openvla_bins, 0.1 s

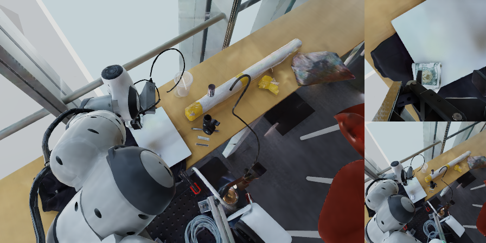R -192 -11 944, 8 42 91, 7 90 -42, 80. Camera 967, 0 -42 -91

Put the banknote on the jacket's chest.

123 126 128 128 126 127 255
